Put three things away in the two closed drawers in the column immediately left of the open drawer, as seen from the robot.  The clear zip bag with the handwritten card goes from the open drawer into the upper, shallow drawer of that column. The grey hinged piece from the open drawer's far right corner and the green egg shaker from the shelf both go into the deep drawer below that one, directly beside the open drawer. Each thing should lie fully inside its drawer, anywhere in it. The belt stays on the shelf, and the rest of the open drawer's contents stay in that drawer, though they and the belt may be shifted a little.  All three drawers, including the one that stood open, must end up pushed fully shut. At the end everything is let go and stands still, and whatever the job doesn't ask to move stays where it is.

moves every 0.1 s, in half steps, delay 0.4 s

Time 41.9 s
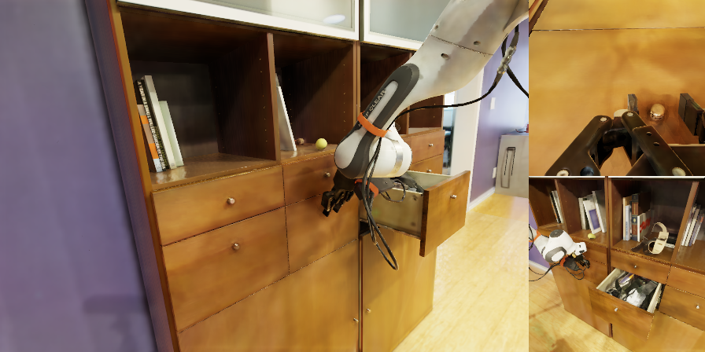C512 R550580457473588538418500442045e612458354

R506494495
R507496492
R505496491
R504496489
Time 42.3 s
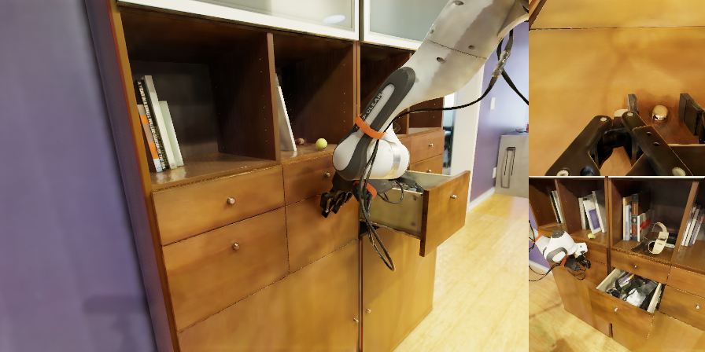C512 R550581458473588538418500442045e612459355

R504496489
R504496489
R505496491
R504496494
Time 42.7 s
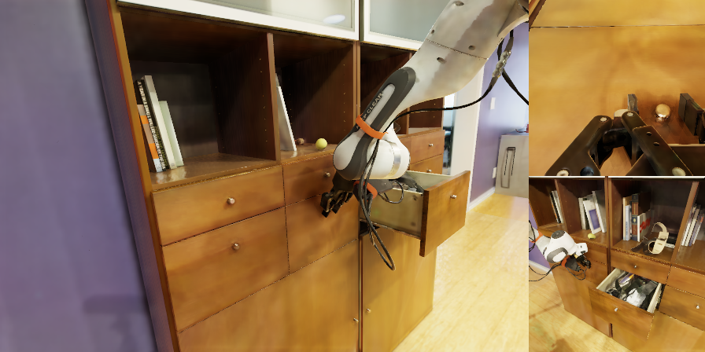C512 R550581459472588539419500442045e612458356

R503496497
hold
hold
hold
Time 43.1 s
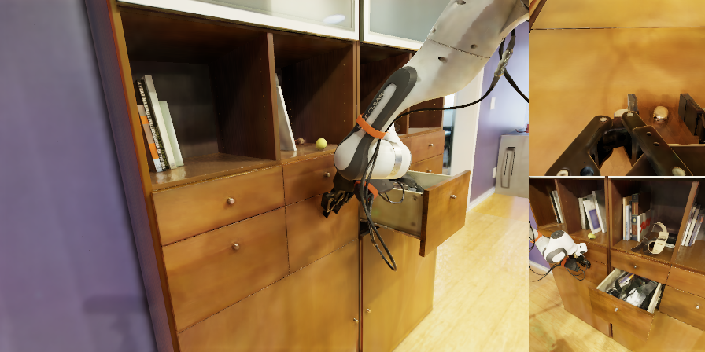C512 R550581458472588538419500442045e613458355

hold
R498502501499500498460
R498502501499500498460
R498502501499500498460
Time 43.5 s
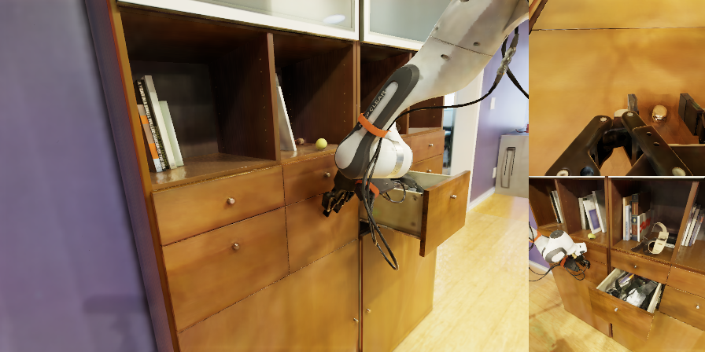C512 R551580457472588538419500442045e613458355

R498502501499500498469
R501502502499500498479
R502502504499502498486
R502502504499502498486
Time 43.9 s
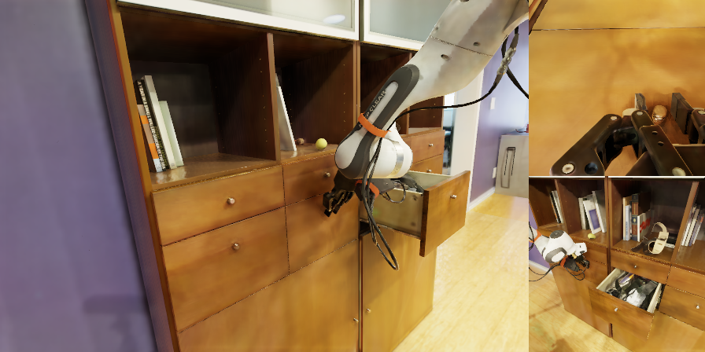C512 R551580457472588538419500442026e613458355

R502502504499502498486
R502502504
R502502504
R502502504
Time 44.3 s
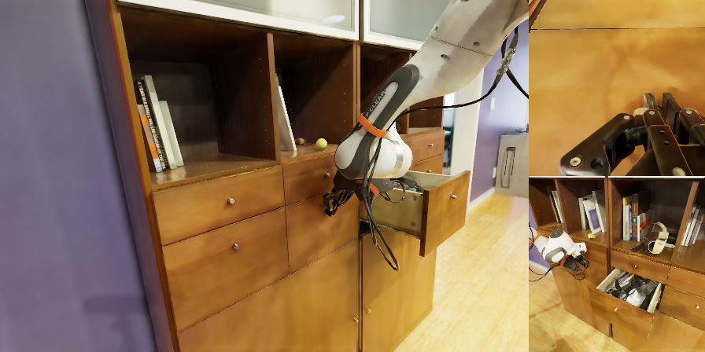C512 R550580457472588538419500441014e613458355

R502502504
R518502481494500496490
R534502459488500492490
R551504433482500488490
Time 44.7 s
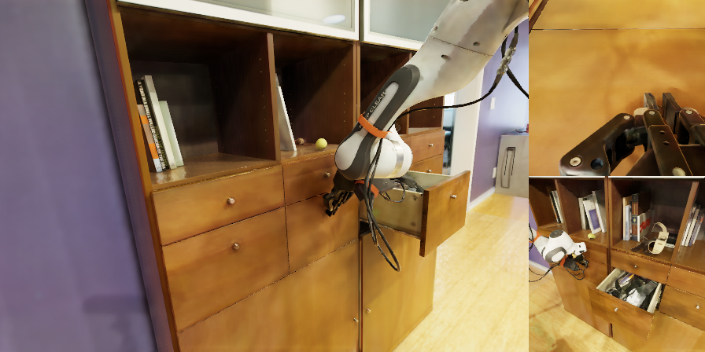C512 R550580457473588538419501442014e613458354

R566504412478500486490
R571504405479500487490
R580504394479500487490
R582504389478500490490
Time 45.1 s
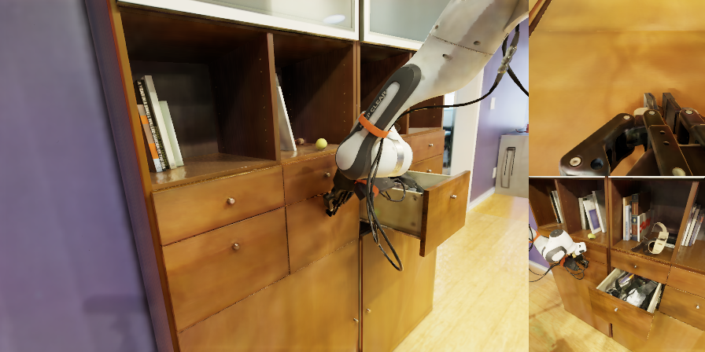C512 R551580456475589537419501442014e613457353

R580504394481500491490
R579506392483500492490
R581506392486500493490
R577506398487500495490
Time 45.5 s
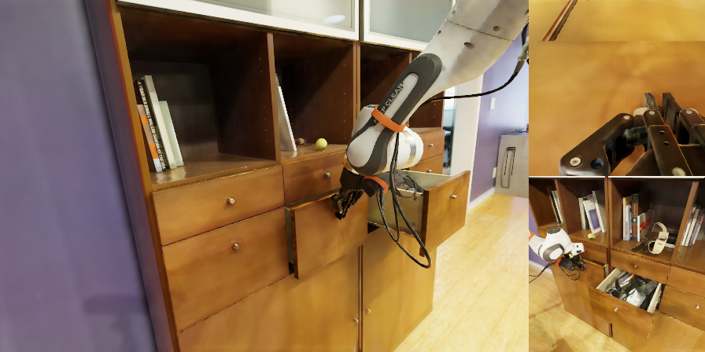C512 R557580447481594529419502442014e617453348

R578506395489500496490
R579506392489500496490
R575506399490500498490
R576506400490500498490
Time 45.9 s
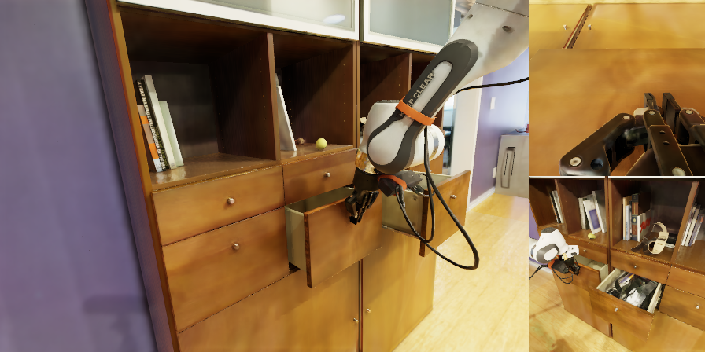C512 R565580436485596524419502442014e625450343

R570506407493500499490
R565506414493500499490
R558506424493500499490
R548506437495500498490
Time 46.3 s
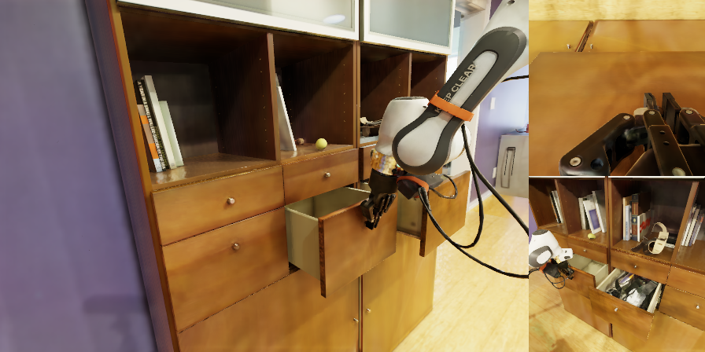C512 R573580425486597521419501442014e634447337

R544506445
R538506452
R534506459
R533506461
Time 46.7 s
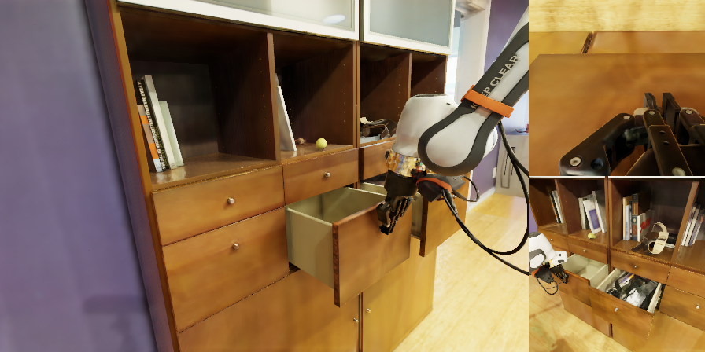C512 R579580416486597519419500442014e643446332

R531506462497500497490
R531506462
R529506463
R527506468
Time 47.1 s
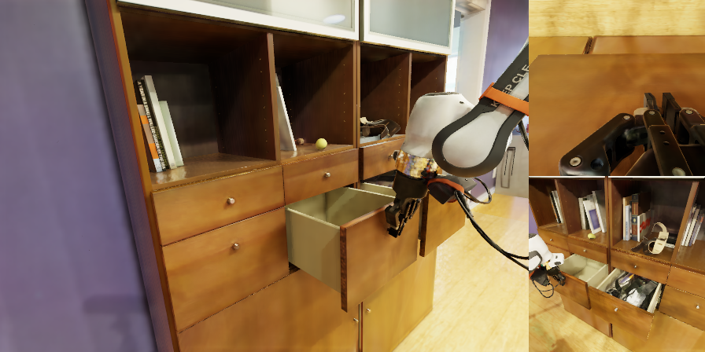C512 R582580412486597519419500442014e647445329

R525506472
R521506478
R520506480
R518506481
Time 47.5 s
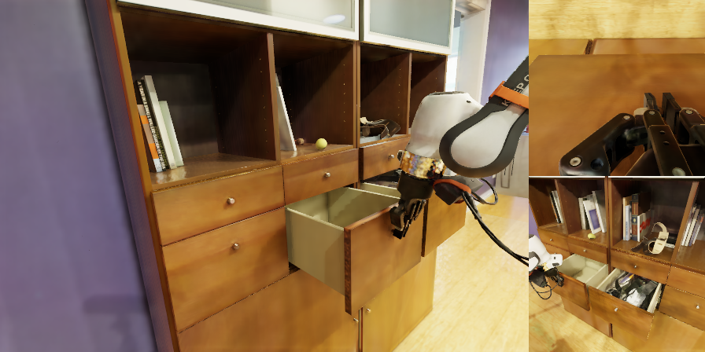C512 R584580410486597519419500442014e649445327

R518506481
R517506484
R514506487
R511506491
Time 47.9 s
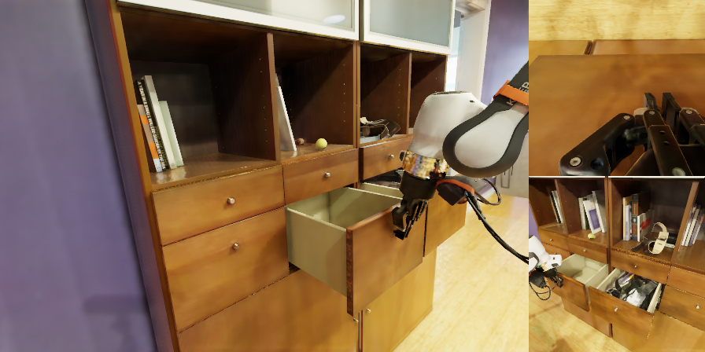C512 R584580409486597518419500442014e650446326

R507506497
R504506500
R503506503
R502506504
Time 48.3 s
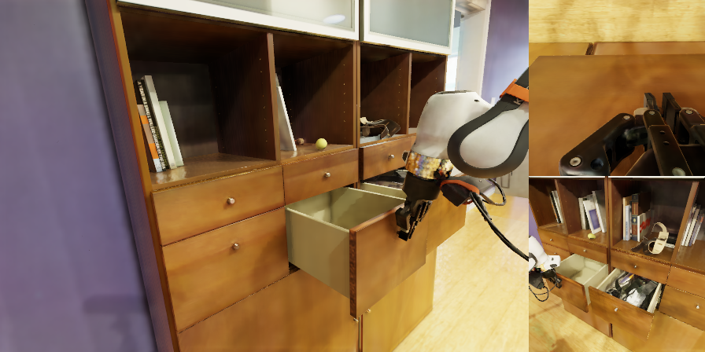C512 R586580407487597518419500442014e651446324

R502506504
R502506504
R502506504
R502506504
R502506504
R502506504
R502506504
R502506504497500499540
R502504504497500499540
R505472502497500497540
R495430509500498500535
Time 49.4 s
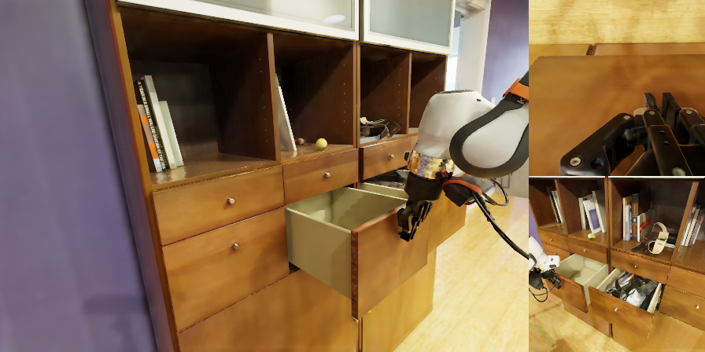C512 R586580406487598518419500442014e651446324

R495380509498498501526
R496342511498496501517
R505340526501498502508
R513356538
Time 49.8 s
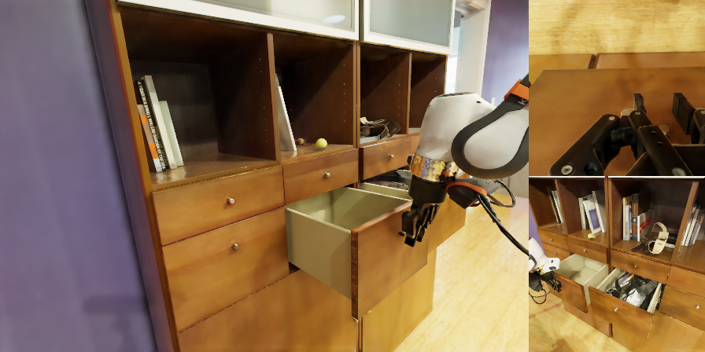C512 R590582404491599514418500443038e653446322

R520398559505500506500
R525434576505500506500
R528458588505502506500
R530470596504502505500
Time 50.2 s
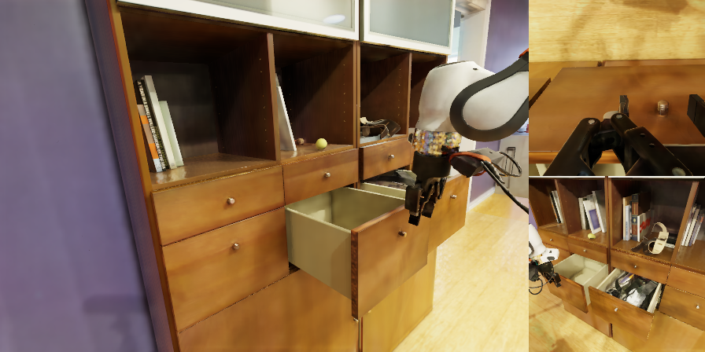C512 R594566405495599511417502444060e661448314

R531476604506502504500
R530478611508502503500
R516480596508500503500
R514482601508500503500
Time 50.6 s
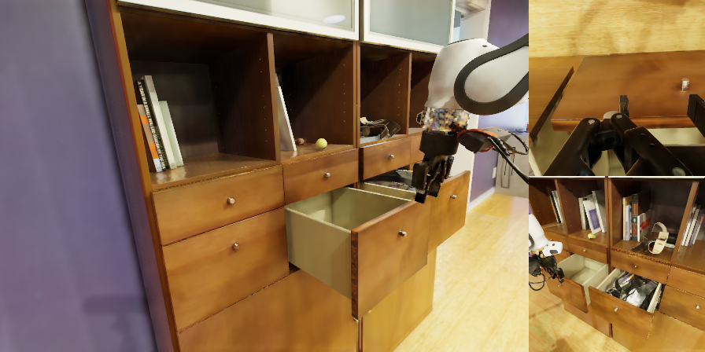C512 R601557412493599513416502446060e665449309

R516482605510500502500
R523480615511500504500
R515482603511500504500
R516482605511500504500
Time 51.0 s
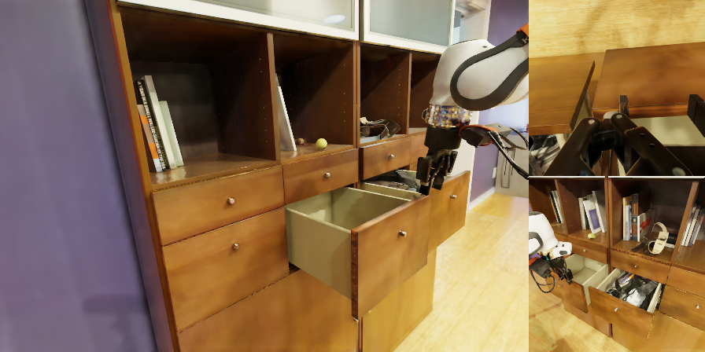C512 R609556421494599514414502448060e663448313

R516480609511502504500
R522480617511502504500
R514480605511500504500
R516482609510500502500
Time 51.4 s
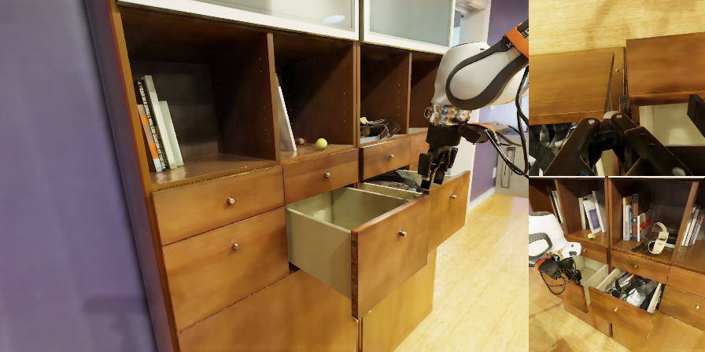C512 R616555431494599515413503450060e660447318

R517482613512502503500
R522482622512502503500
R513482608512500501500
R513484612512502501500
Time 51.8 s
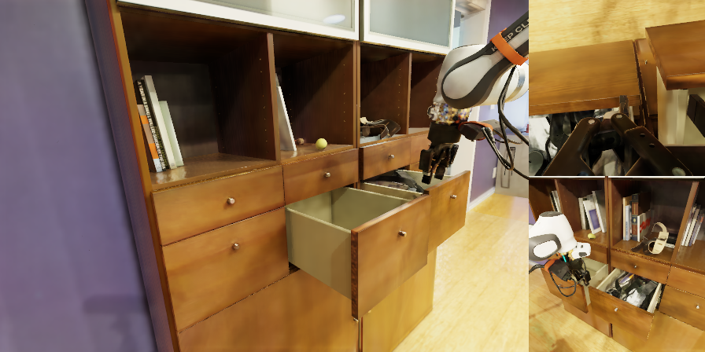C512 R622554441494598517412502452060e657446323

R512486620514502502500
R516488629514502502500
R509488614513500501500
R509492619515502500500
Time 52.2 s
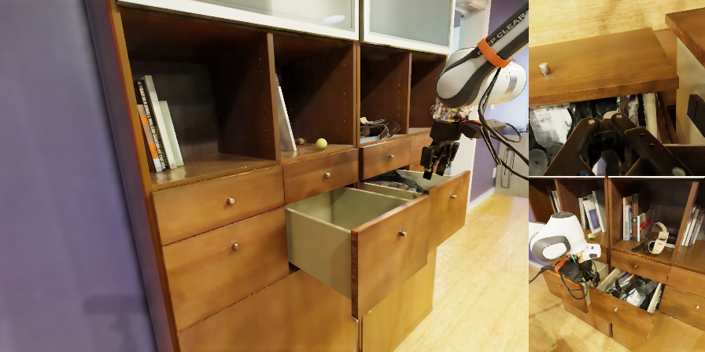C512 R629554450493598518411502455060e652446329

R508492626515502500500
R511494633516504502500
R507492619514502498500
R512496624516502497500
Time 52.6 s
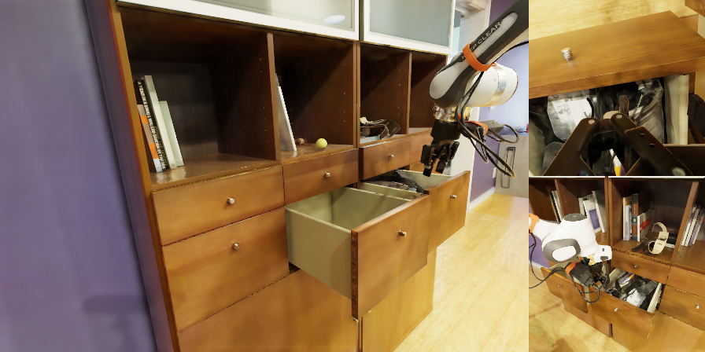C512 R635555460491597520409501458060e647447337

R511500629516502497500
R515502636518504501500
R508500621515502500500
R505504625515502500500
